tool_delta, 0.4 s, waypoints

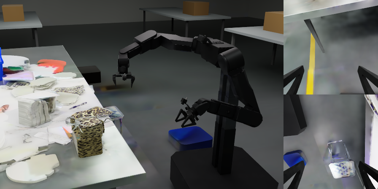R -121 669 1996, -1 100 0, -99 -1 -11, 99. L 215 751 1598, -79 56 -25, -22 12 97, 99. Base. Camera 803, 0 34 94, 100 0 0

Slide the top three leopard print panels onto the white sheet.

R500500500500500500499 L500500500 B518506496
